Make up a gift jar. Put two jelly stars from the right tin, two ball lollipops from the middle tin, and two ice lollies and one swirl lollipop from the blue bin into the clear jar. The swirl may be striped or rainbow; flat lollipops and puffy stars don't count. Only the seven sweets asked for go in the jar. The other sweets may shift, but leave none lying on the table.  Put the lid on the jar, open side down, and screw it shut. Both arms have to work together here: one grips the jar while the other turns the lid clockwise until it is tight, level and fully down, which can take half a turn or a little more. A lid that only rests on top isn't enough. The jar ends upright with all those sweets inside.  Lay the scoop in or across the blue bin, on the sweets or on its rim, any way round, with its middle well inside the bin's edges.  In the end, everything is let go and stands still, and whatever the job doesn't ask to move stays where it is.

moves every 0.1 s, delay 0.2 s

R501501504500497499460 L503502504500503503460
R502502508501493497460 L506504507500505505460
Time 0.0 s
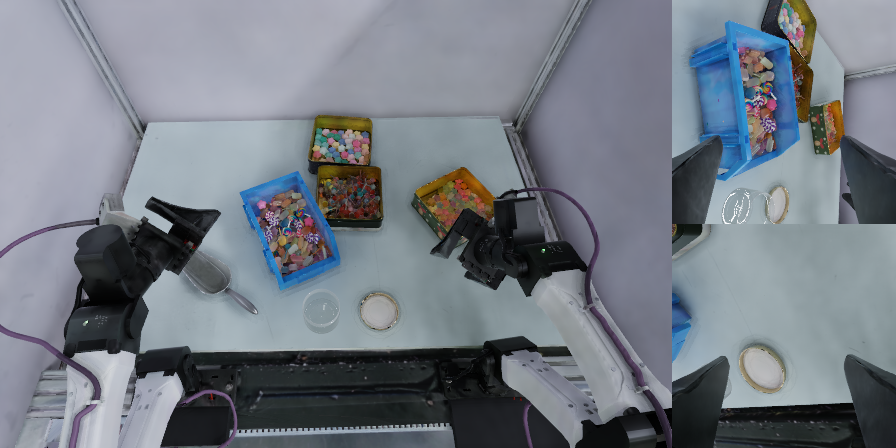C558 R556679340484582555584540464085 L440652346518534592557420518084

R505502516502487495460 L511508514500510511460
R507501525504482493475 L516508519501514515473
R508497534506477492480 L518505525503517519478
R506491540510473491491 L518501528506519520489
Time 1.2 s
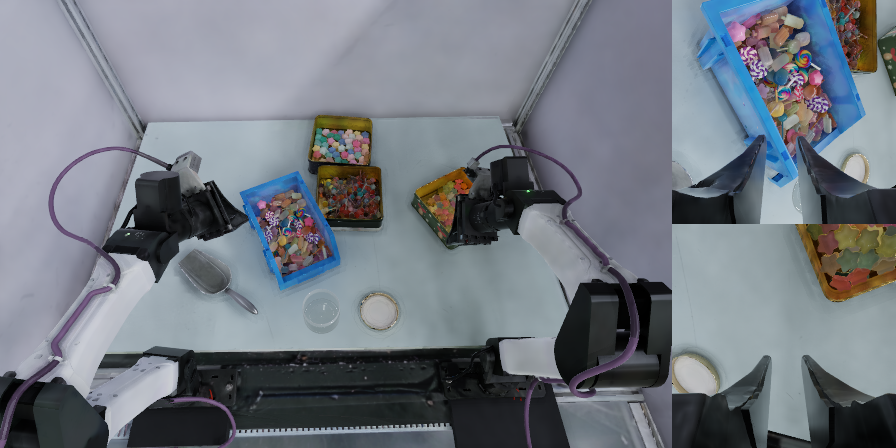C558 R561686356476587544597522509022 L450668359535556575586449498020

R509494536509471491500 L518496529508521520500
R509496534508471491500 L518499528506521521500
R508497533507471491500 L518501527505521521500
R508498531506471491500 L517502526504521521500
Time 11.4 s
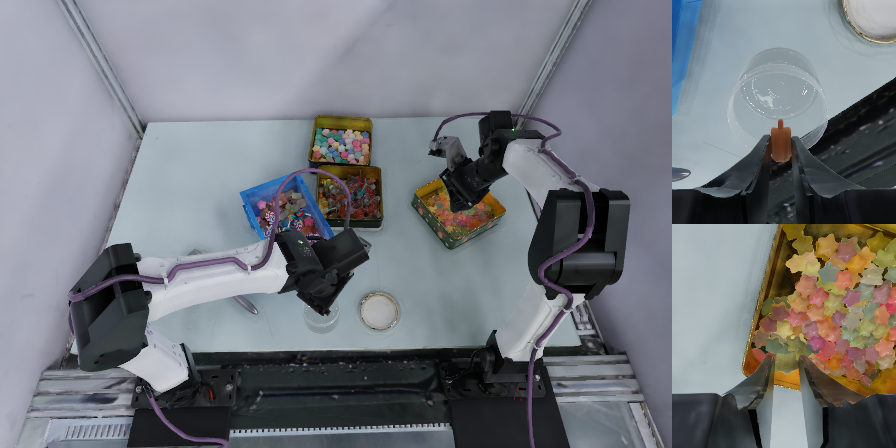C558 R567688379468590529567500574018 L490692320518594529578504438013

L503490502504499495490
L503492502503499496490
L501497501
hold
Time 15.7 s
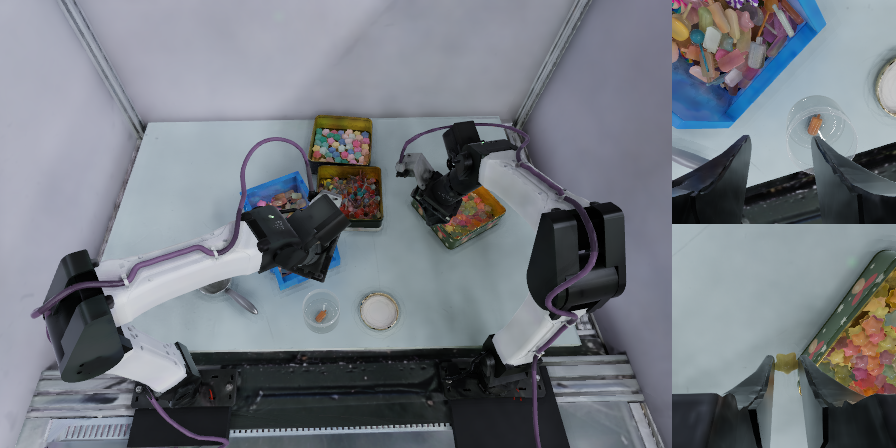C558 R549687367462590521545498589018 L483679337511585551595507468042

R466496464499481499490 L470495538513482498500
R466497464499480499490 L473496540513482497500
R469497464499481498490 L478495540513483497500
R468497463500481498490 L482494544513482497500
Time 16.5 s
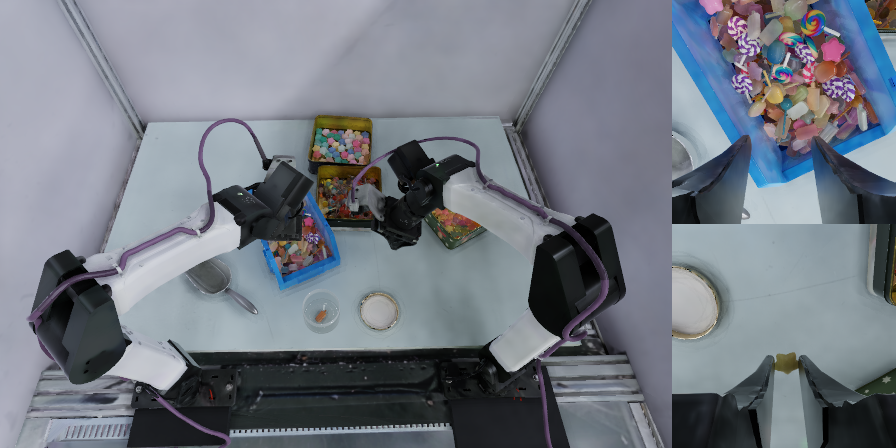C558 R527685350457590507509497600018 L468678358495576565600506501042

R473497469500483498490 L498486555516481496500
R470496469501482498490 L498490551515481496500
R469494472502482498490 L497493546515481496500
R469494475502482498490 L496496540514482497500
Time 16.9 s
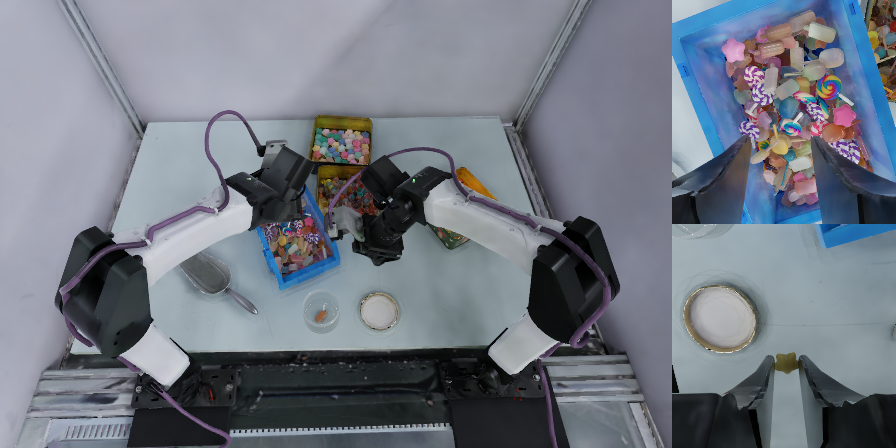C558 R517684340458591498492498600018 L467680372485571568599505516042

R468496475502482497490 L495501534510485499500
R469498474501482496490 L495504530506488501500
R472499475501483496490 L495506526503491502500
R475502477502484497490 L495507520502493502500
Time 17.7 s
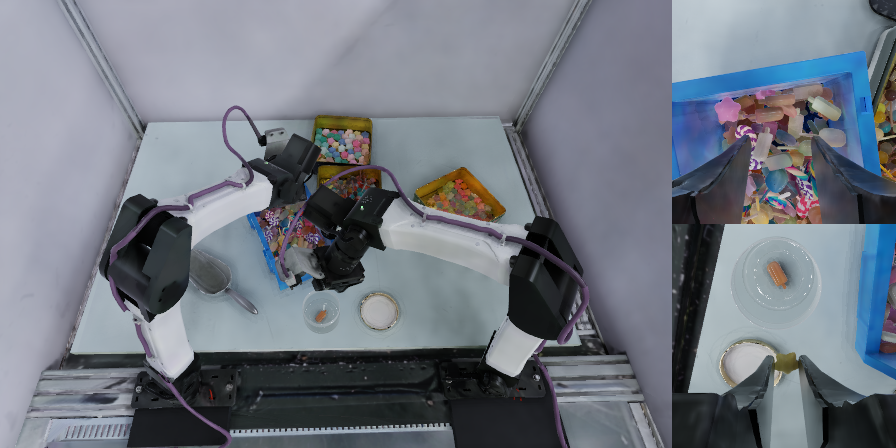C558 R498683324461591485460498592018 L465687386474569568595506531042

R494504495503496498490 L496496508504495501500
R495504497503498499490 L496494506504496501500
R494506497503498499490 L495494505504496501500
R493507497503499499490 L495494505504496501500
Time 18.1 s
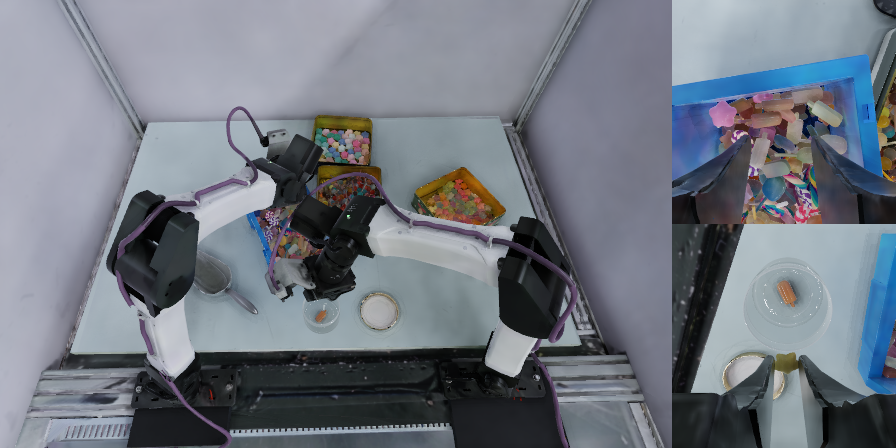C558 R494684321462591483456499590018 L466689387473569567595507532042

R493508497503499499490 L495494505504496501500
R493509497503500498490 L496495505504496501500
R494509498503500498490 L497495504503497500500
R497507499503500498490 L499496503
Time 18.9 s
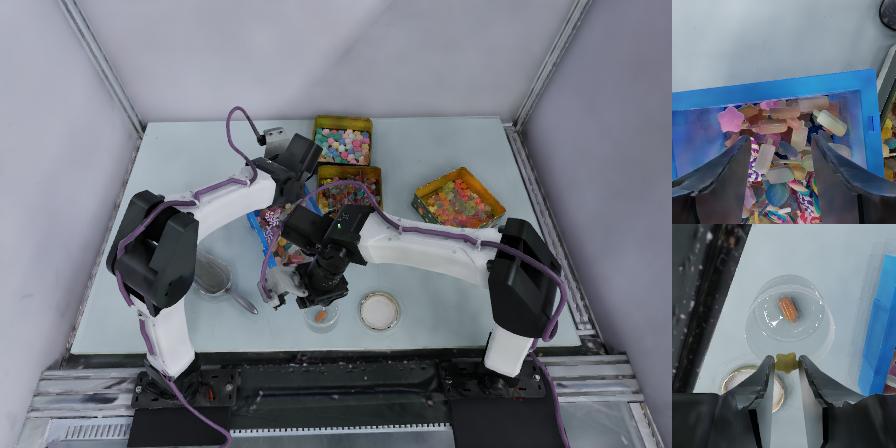C558 R491687319463591483454498589018 L464687388469567568593507536042

R500503500
R500503500
R501502500
R502502501
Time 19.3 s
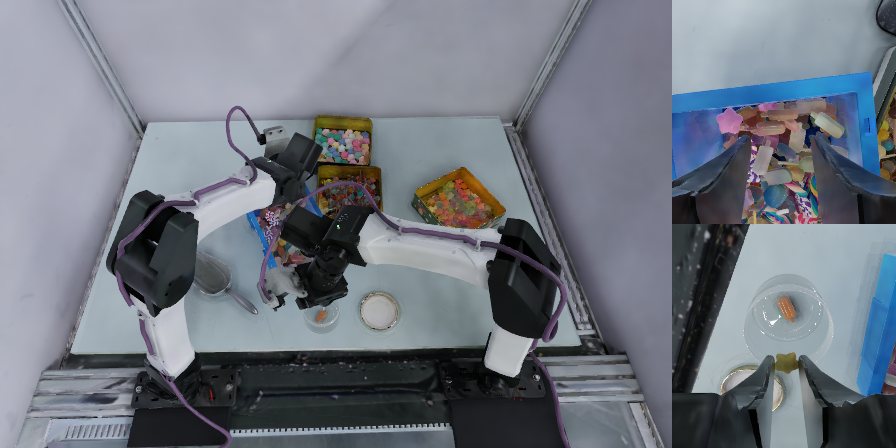C558 R491687319463591484454497589018 L464687389469566568593506536042

R502502501
R501502500
R501502499
hold
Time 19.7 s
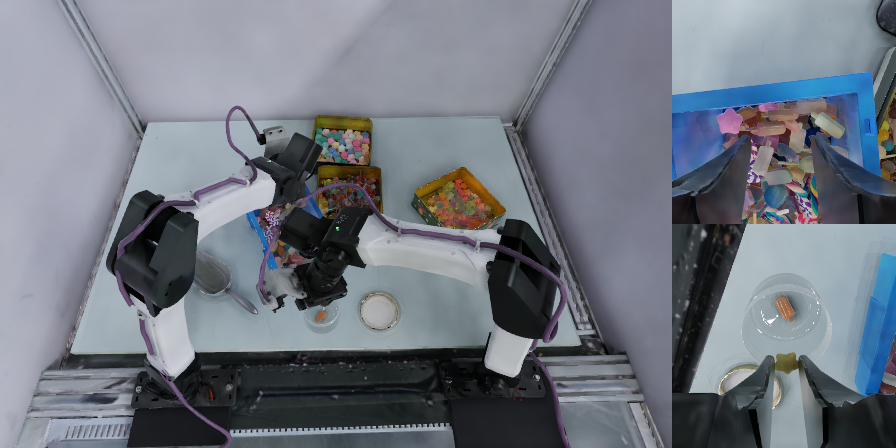C558 R491687319464592485454496589018 L464687389469566568593506536042

hold
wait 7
R497508499
R493517498
R493527498 L497506506500499500500
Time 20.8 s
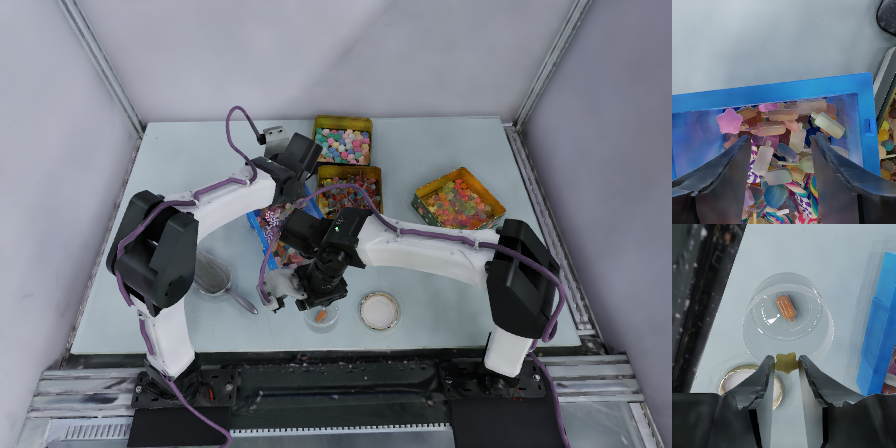C558 R491688319464592485454496589018 L464687389469566568593506536042

R494533499 L494511513501497499500
R495532500 L492518515501497500500
R494528502 L493523513499497500500
R492516503501500503490 L498521509
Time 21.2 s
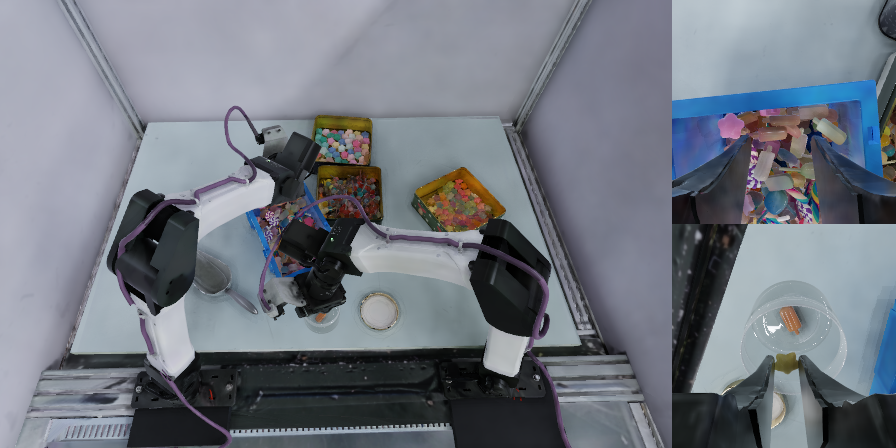C558 R491696318466593484454498589018 L463688390468566568592506538042

R492507503501500504490 L500518505498500501500
R493500503501500503490 L502515503
R495499502 L503514501
R497498501 L502510500
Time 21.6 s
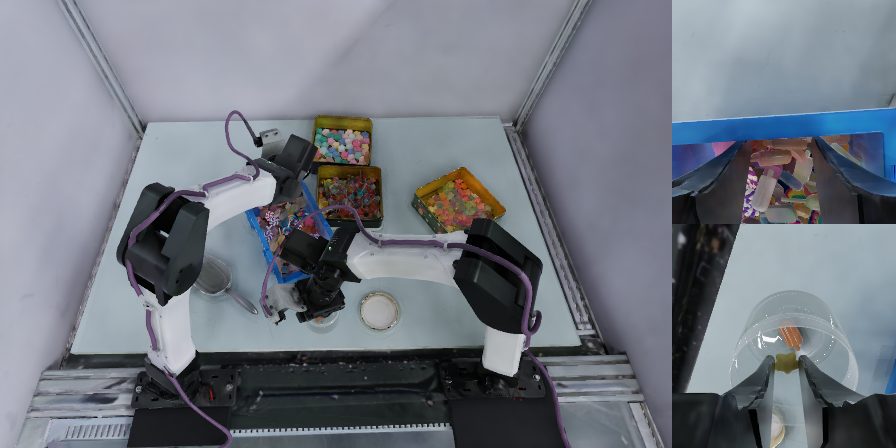C558 R490702318465592485454498589018 L461694393466567566591506540042

R498498500 L501508500
R498498500500500501514 L501507499
R498499500500500501509 L501507499
R499499500500500501508 L501507499
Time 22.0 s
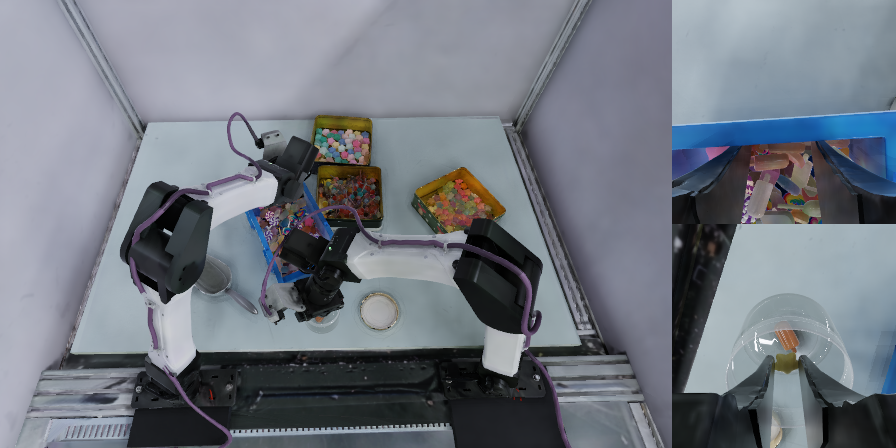C558 R490702319464592485454497589018 L461695393466567566591507540042

L501507499
L500506499
L500506499
R500487499 L500506499
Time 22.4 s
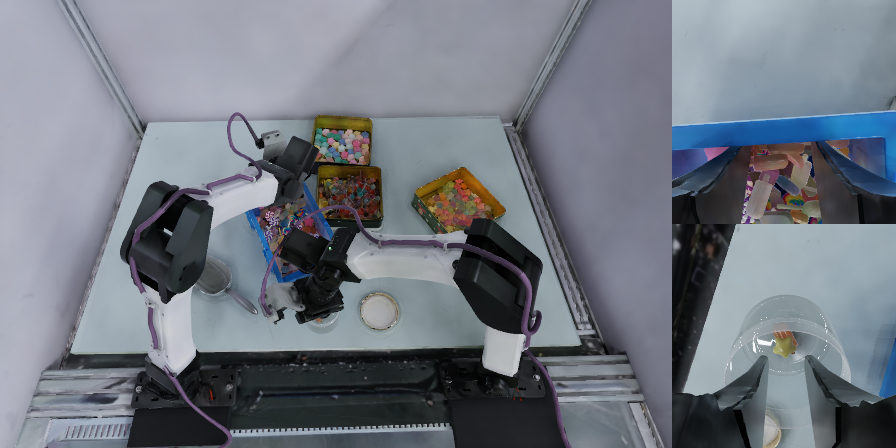C558 R489702319464592485454496589027 L462695393466567566592506540042

R500475499 L500506498
R500461499500503500500 L500506498
R498447501501505501500 L500506498
R500439503502513502500 L500506498498500501460
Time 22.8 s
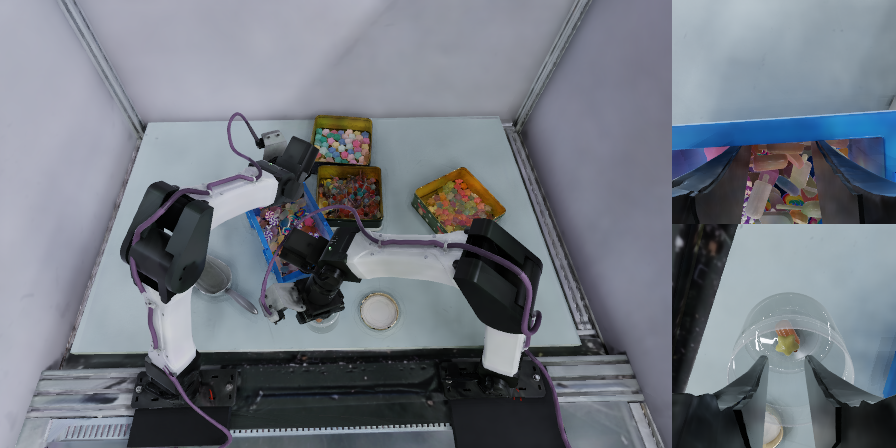C558 R490701319465592485454498589027 L462695394467567567592506539042

R505437503502519501500 L500506498498500501460
R509454502502517500500 L500506497498500501470
R522469509502520498495 L500506497498500501470
R534481515503523498495 L499506497498500501470
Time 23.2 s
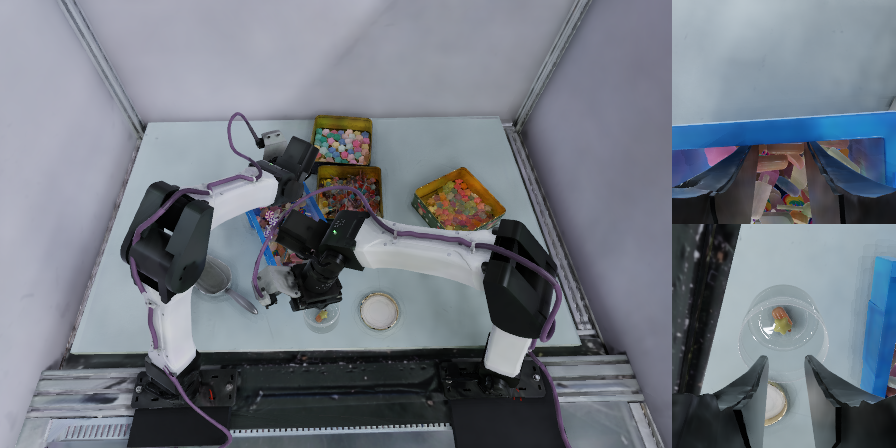C558 R488688319461591488462496592027 L462695394466566567592507539031

R531488515503519497500 L499506498
R537493520503521498500 L500500496
R537495525504522499500 L500495495499500500490
R537500523503520498500 L500492494
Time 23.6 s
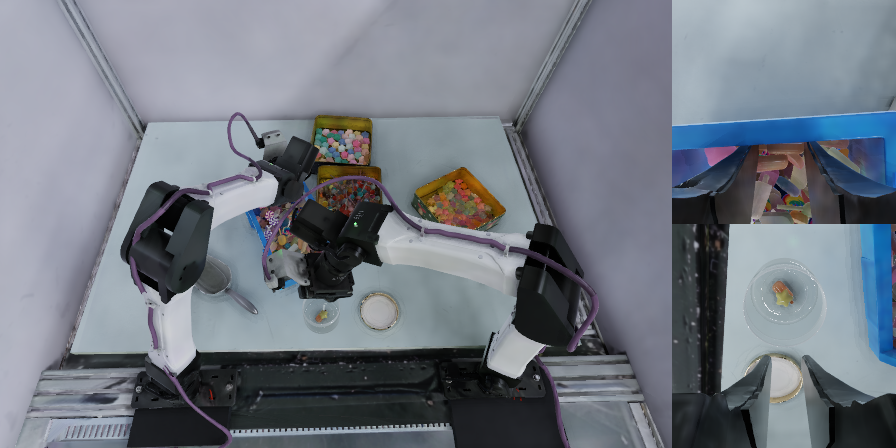C558 R494681321459591496481496598022 L462695394466566567592506539031

R539498527505522499500 L501484490500501500490
R537496528506522501500 L502475486500502500490
R534497525505520500500 L502472485
R535496527506520500500 L503458482503503497490
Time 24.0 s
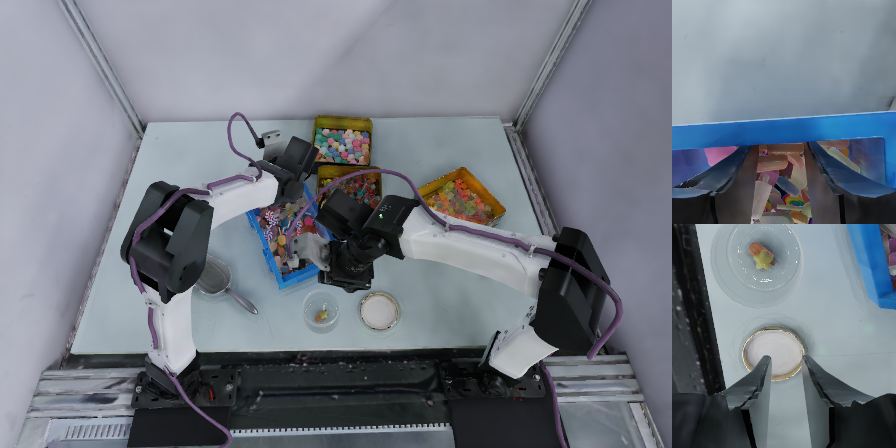C558 R505682326461592504500496600022 L462695394466566567592507539031

R534496528506520501500 L504446482507503495490
R534499525505519500500 L504443482508503494490
R538499527505521500500 L508453475503508496490
R539498529506522500500 L511469467497513499490
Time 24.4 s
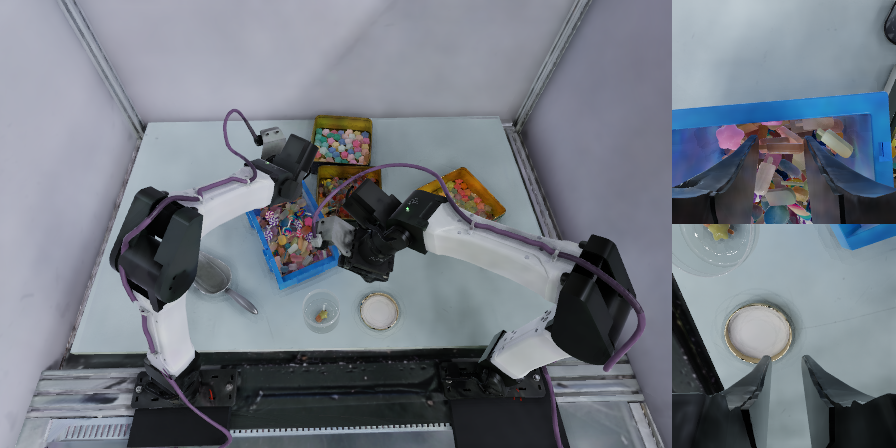C558 R515682332463592512519494598022 L462688391469565570593504538031

R535499526505520500500 L510485465493515502490
R537498527506521499500 L511492459490518503490
R537498528506521499500 L512492456490519503490
R534499526505519499500 L511489459491518503490
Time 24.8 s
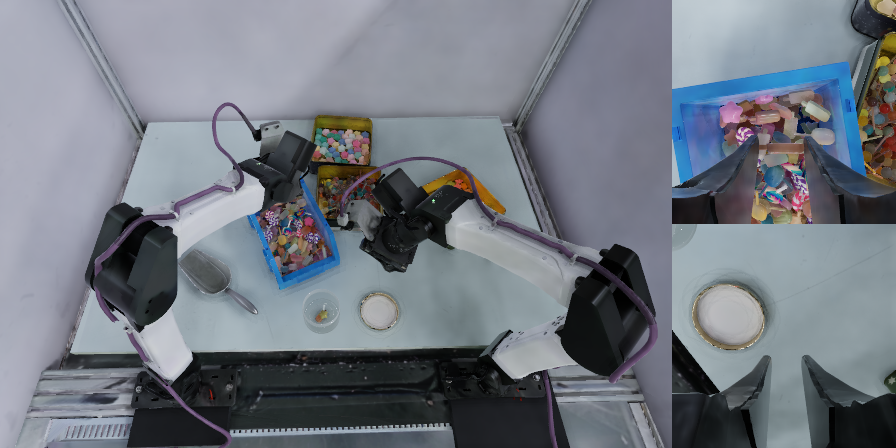C558 R524683338466592520536493593022 L466680386477564573595500531031

R537499528505520499500 L513487457491519503490
R537500530505521499500 L514488457491520503490
R534500527505519499500 L510491459491518503490
R536500529505520498500 L510492456490519503490
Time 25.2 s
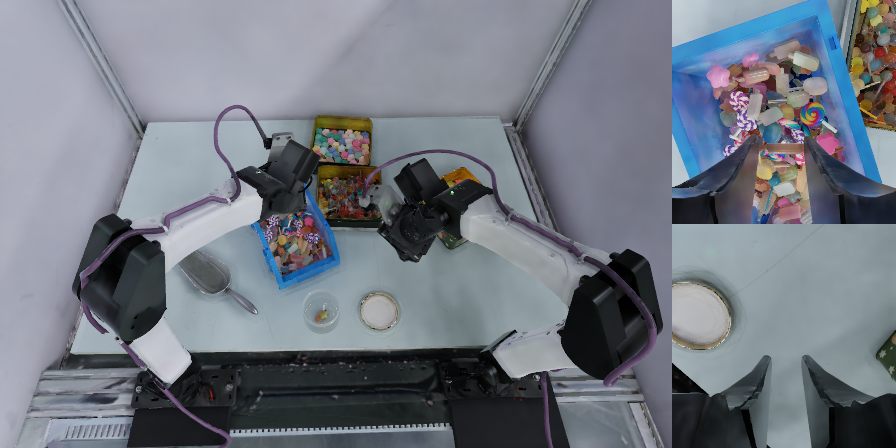C558 R533683345470591527553492584022 L470680377487570570599504515031

R537501530505520498500 L510491455490519503490
R534501528505519498500 L509491458491518503490
R536503531504520498500 L510491456490519503490
R536504532504521497500 L510492454490519503490
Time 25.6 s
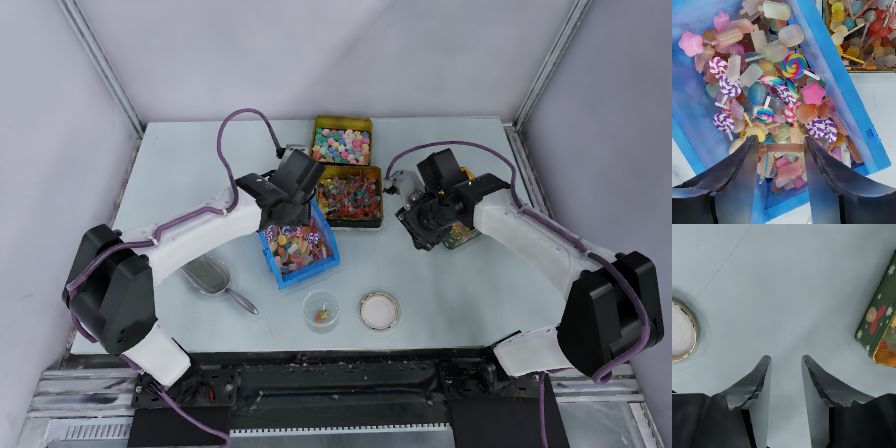C558 R544684354476590535570491571022 L475680366498576565600506496031

R533504531503519497500 L507493458490517503490
R535501534504521498500 L508492455490519503490
R536497539506521498500 L508492454490520503490
R533493539507520498500 L506491457491518503490
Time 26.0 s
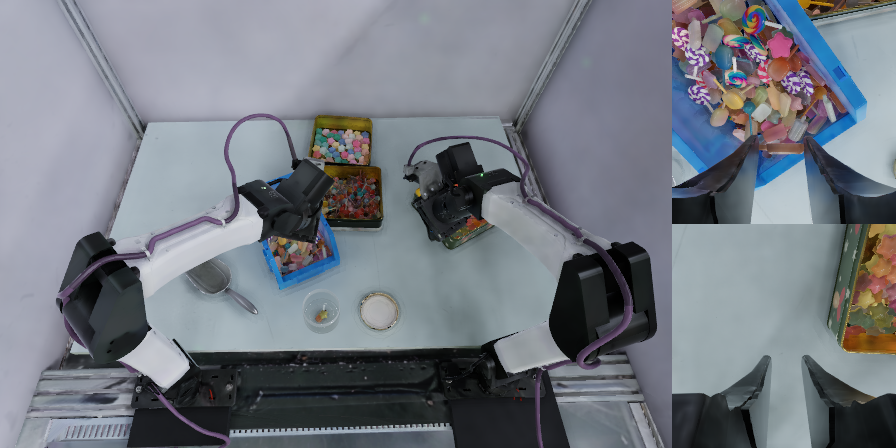C558 R553687360484591538582491557022 L480680356506581558598507479031

R535494541508521497500 L508491454490519503490
R536496541507522497500 L508491452489520503490
R532496536506520497500 L506491459491517503490
R532502534504518497500 L507492457490519502490
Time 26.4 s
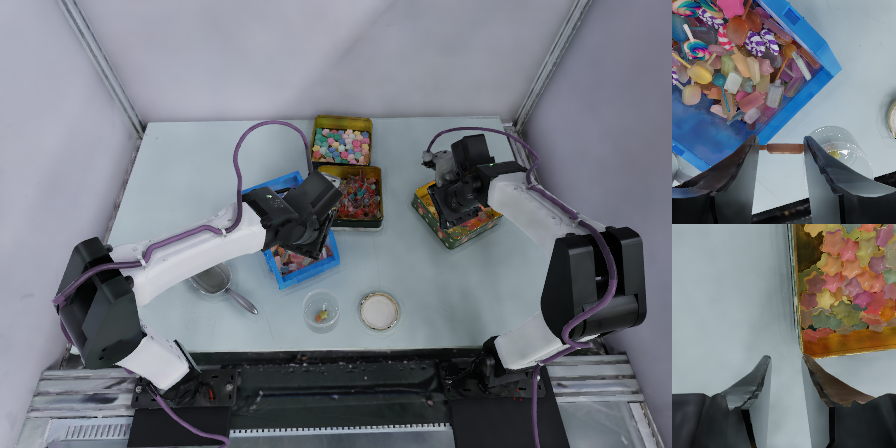C558 R560688367490591541590491543022 L483680347513585551593507465031

R529507530501515497500 L508493458490521502490
R522504525501510497500 L506491466492517501490
R519506520500508496500 L505497468494513500490
R515504516500505496500 L504501472496508500490
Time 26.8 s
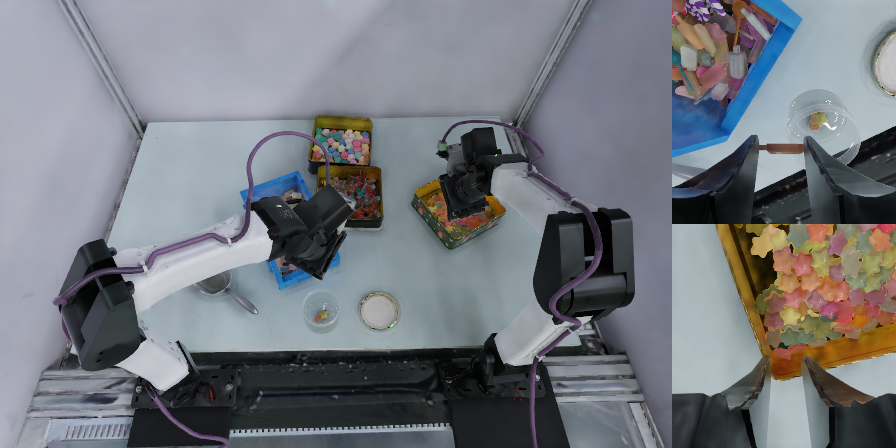C558 R567692375497591541596491527022 L487682335518590539585505447031

R514503516500505496500 L503505473497505500490
R514503515500504496500 L503504476498504499490
R514500512501504496500 L503503482
R513496510502504496500 L504501487500500497490
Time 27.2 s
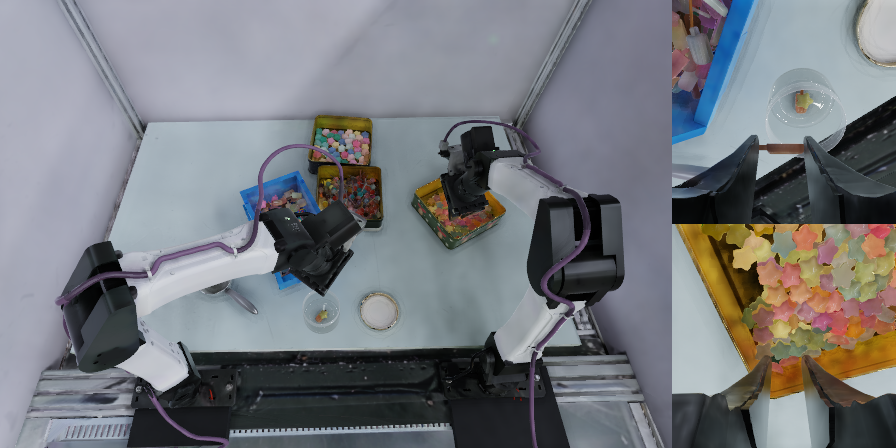C558 R569696378499593538597491524022 L488685328520592533579505439031

R512493511503503496500 L503499489500500497490
R511493511503503496500 L504498491500500497490
R511493511503503496500 L503498492
R511493510503503496500 L502499491
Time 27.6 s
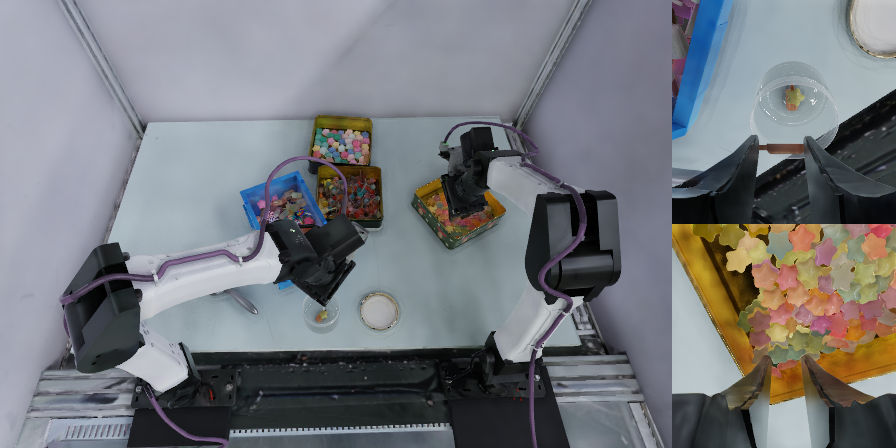C558 R569697378499593537597491524022 L489688325520593532578504438031

R510495508503503497500 L502500491
R507497504502502498500 L501498492
R503500502 L500496494
L500494495
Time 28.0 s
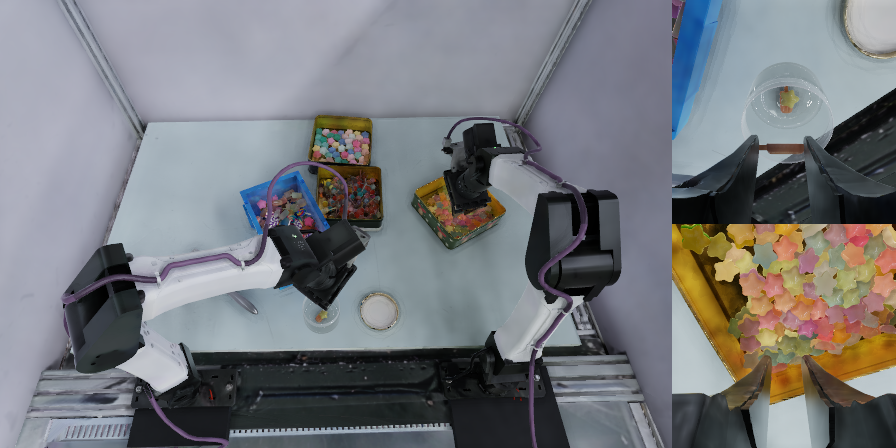C558 R571695380502592539597488521022 L490690324521592532578504438031

L499494495
L499493495
L499493496
L498494496
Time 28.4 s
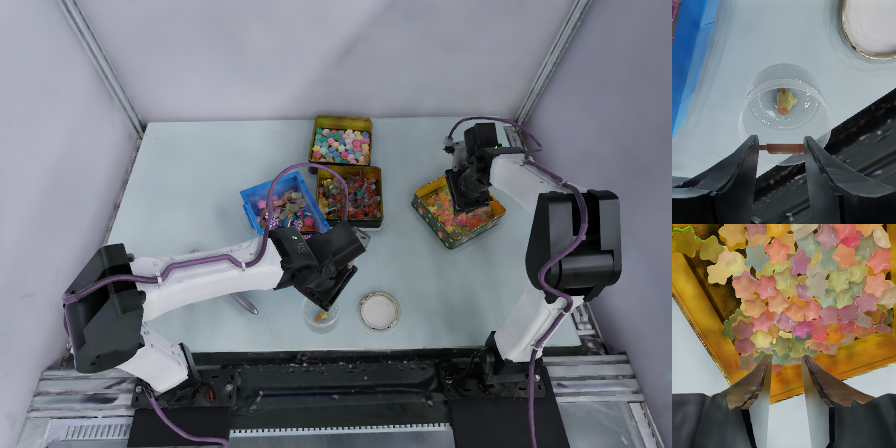C558 R572695381504592540597487520022 L491691324521592532579503438031

L497494497
L497494498
L497497499
L497500499
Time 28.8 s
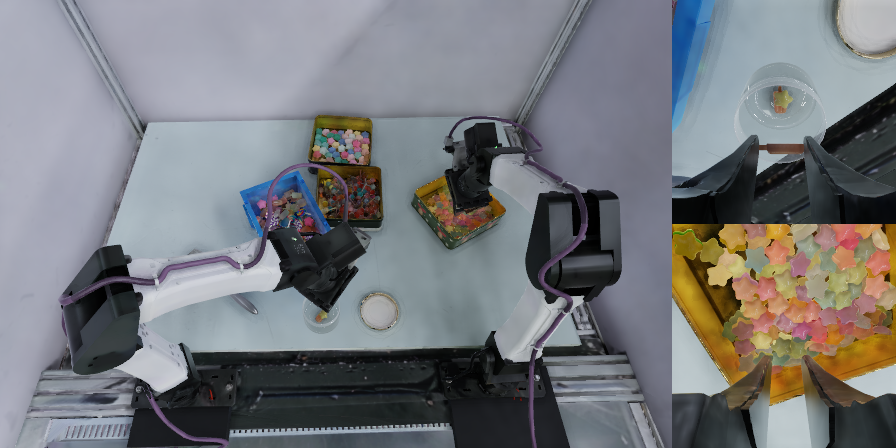C558 R572695381504592540597487520022 L491690323523592532579502438031

L498501500
hold
hold
hold
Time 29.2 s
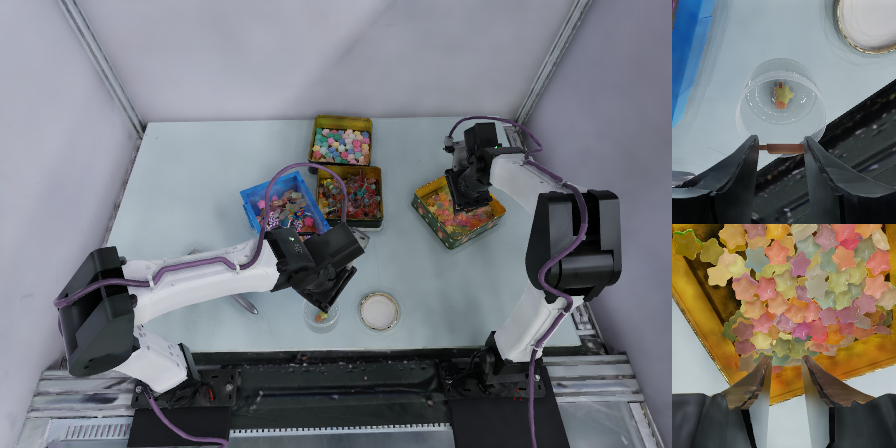C558 R572695381504592540597487520022 L490689322522592532579502438031

hold
R501510498496500500500 L501508501
R504520497494501500500 L501516501
R504529494491501500500 L501525501
R503531493490501500500 L501532502
R503524494492501500500 L504532503
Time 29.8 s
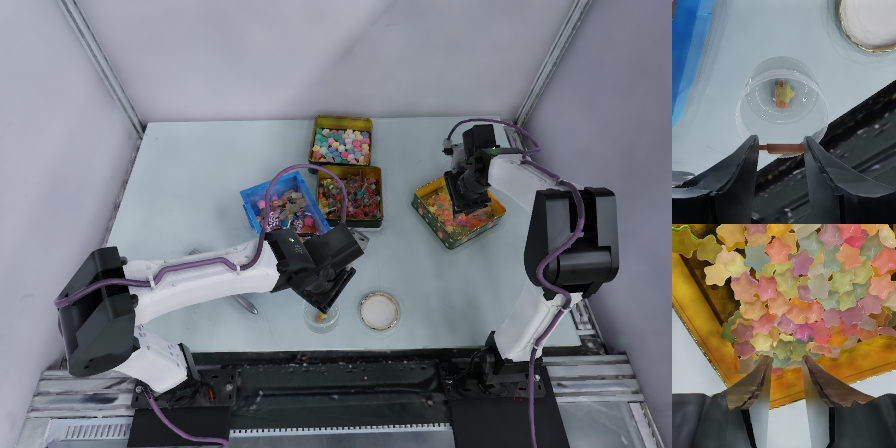C558 R572699380504593537597488521022 L490691322522592532579503438031

R503518495494501500500 L506530504
R502512497496500500500 L507520505502500498490
R501509497497500500500 L508512505502500497490
R501507498 L507507505502500497490
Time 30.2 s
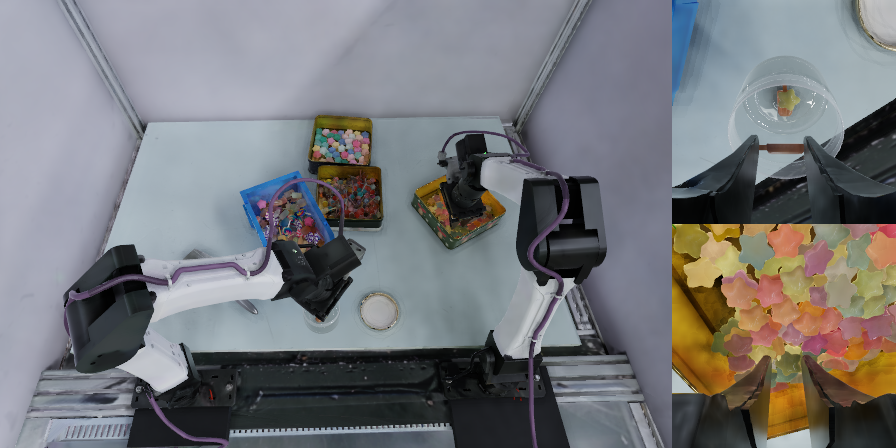C558 R572707378504596528597489522022 L488699321520593531579504438031

R501506497 L505506504
R501505496 L503506503
R501505496 L502506502
R501505496 L502505502500500500514
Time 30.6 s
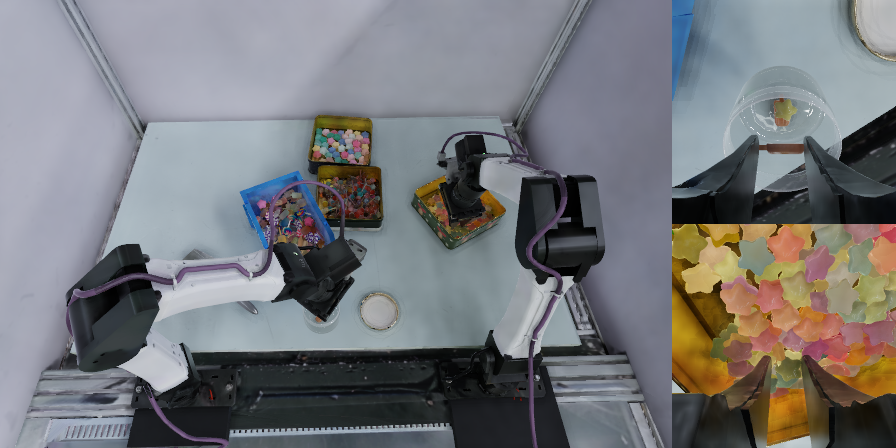C558 R572707379504596528597489522022 L490700322522592532579503438031

R501505496 L501504502500500500509
R501505496 L500502501500499501508
R501505496
R501505496
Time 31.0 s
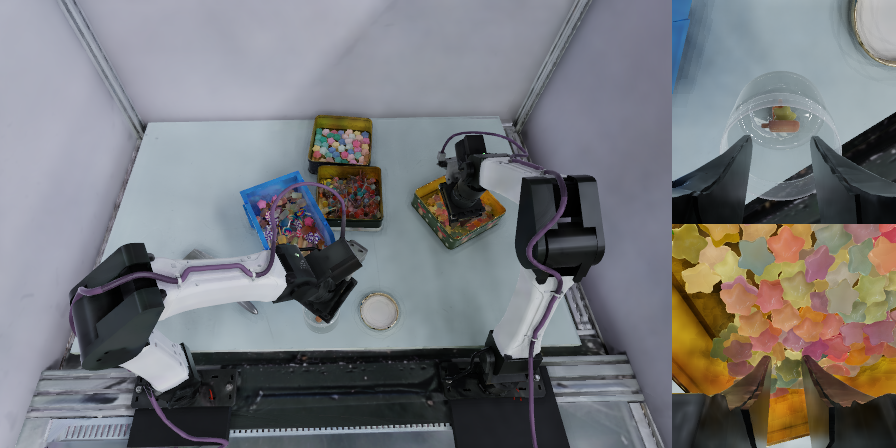C558 R572707379504596528597489522022 L490701322522592532579502438040

R501505496
R501505496
R501505496 L499488499
R501504496 L499477499
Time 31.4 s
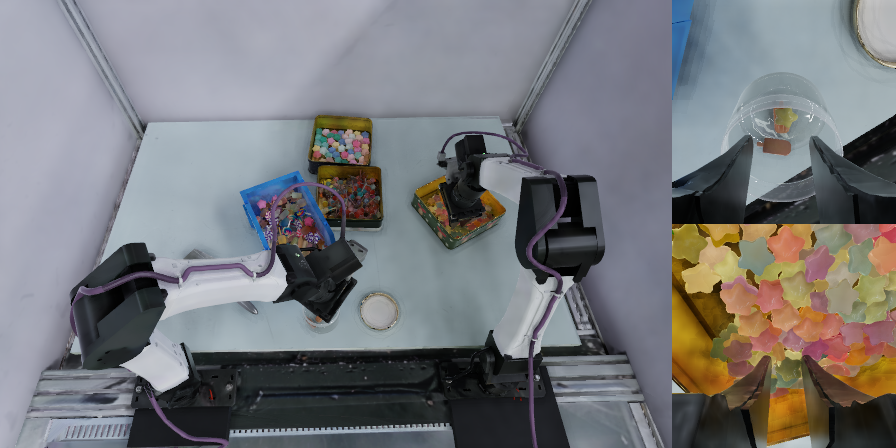C558 R572707379504596528597489522022 L490701322522592533579503439040

R501504496497500500478 L499462499500499499500
R501505496497500500478 L501449500502498498500
R502504496497500500483 L500450499502498497500
R502504496498500500483 L495451507503497497475
R502504496498500500483 L489456514502497498475
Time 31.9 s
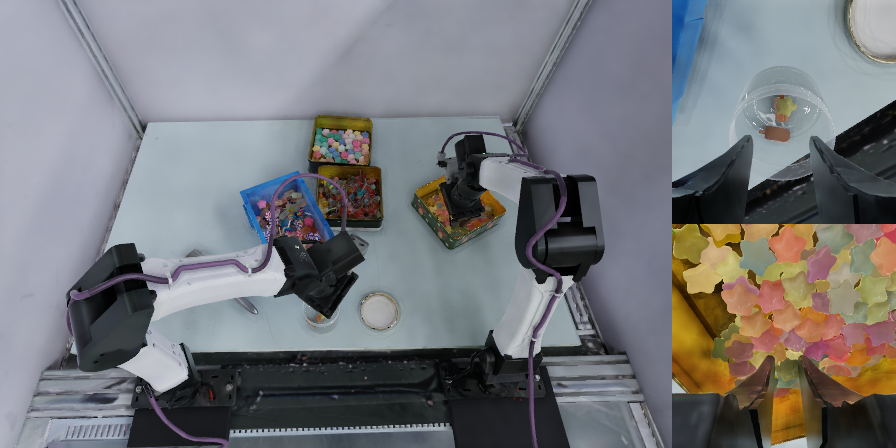C558 R572707379504596528597490522017 L490696323521592532579503439040

R502504496 L486457520502496499482
R502499497499500500490 L484463531503496498500
R502495498501500500490 L482470537503497498500
R502490499502500500490 L480478540503498498500
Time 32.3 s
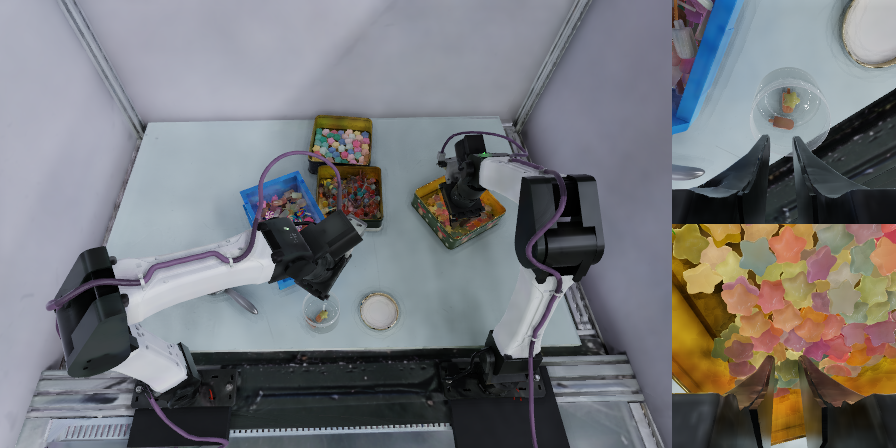C558 R572707379504596528597490522017 L490684326522591536582502442015

R502490499 L487483527
R502482501505500500490 L491486526502502497500
R502474503507500500490 L493490529501503497500
R502465505510500500490 L491491538502502496500
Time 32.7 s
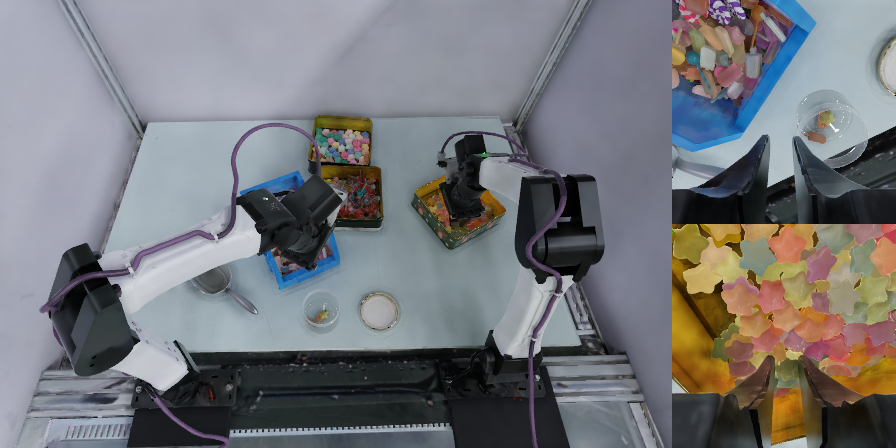C558 R572707379504596528597490522017 L483679340519589541587504450015

R502466505509500500490 L495492533502501496500
R500460501512499500490 L497491534503502495500
R498457497513499500490 L500490535503503494500
R496451494515498500490 L498489544504502494500
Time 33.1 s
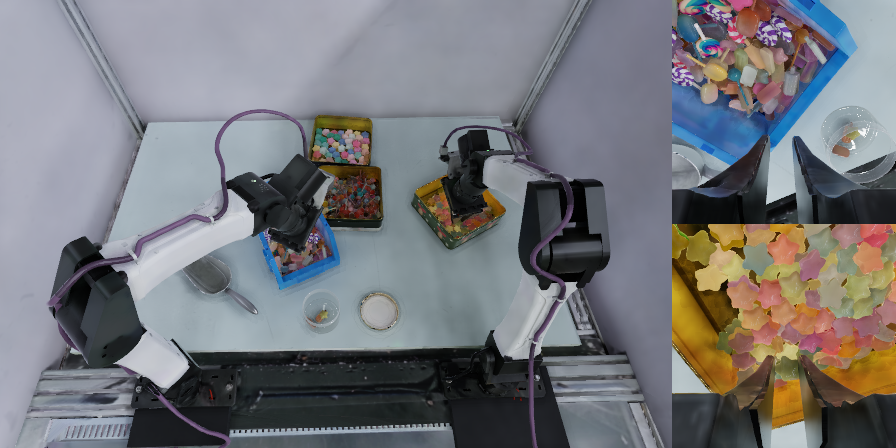C558 R572702380504594533597489521017 L477679349517589542588505453015

R496459496512498500490 L499490537504501494500
R488470491508492500490 L499492537505502494500
R479484485503486500490 L500494537505502494500
R474490480500482500490 L500494539505502493500
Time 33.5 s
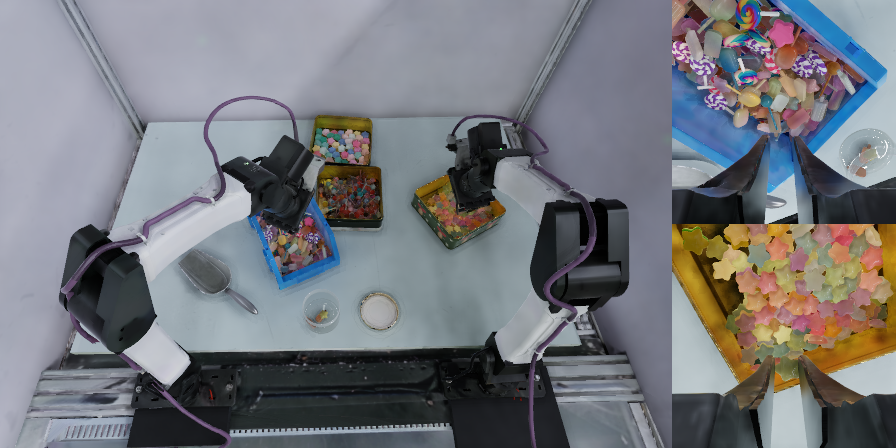C558 R572692380503590543597487520017 L474679358517588544590505456015

R466489475500477500490 L499502539502501495500
R462487473500474500490 L500509534498501498500
R470488477501479500490 L506506523498503498500
R468489476500477501490 L507509516497503498500
